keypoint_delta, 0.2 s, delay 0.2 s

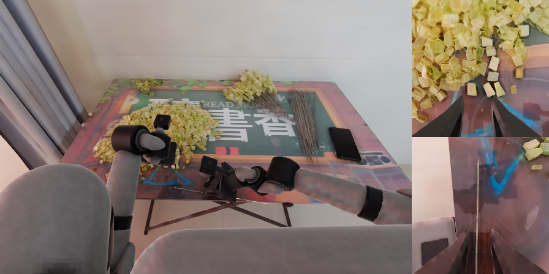R 7 565 316, -70 71 12, 16 0 99, 22. L -128 516 407, 6 86 50, 99 1 -13, 28. Base. Camera 586, 0 72 69, 100 0 0

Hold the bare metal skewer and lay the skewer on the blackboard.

R501506498502501505500501496 L500500500505500499496500500
